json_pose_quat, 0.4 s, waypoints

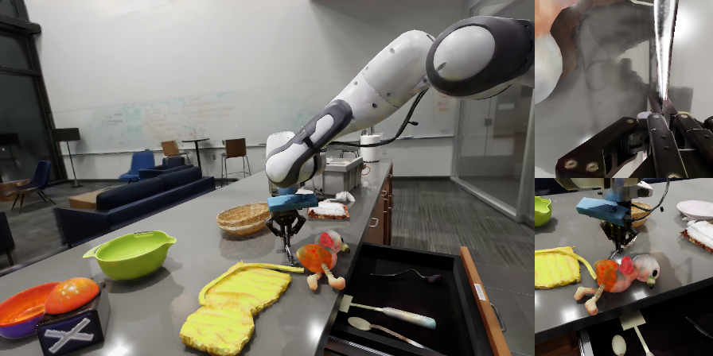R 659 244 25, 1 0 -100, 29 96 0, 7. Camera -25 573 404, 90 -37 -21, -39 -92 -8
{"arm": {"position": [0.659, 0.244, 0.025], "rotation": [0.006, 0.145, 0.989, 0.000], "gripper": 0.007}}

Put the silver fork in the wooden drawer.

{"arm": {"position": [0.671, 0.243, 0.065], "rotation": [-0.002, 0.140, 0.990, -0.001], "gripper": 0.000}}
